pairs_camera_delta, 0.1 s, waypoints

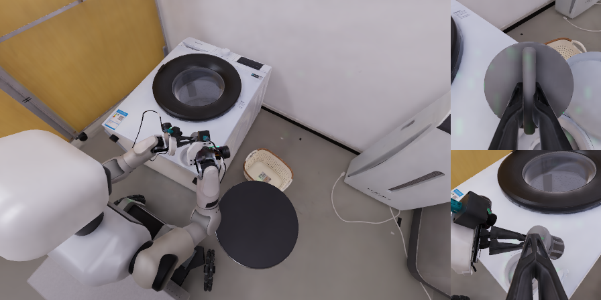R -91 -43 681, -31 -67 68, 95 -17 26, 0. L -139 -43 824, 86 -13 49, 32 89 -33, 8. Camera 1298, 2 -45 -89

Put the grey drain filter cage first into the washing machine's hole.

R: position x=+0 y=+0 z=+0 rotation rx=-0.2 ry=+0.0 rz=-0.3 | L: position x=-1 y=+18 z=+19 rotation rx=-9.0 ry=-17.9 rz=+8.2 grip=-8
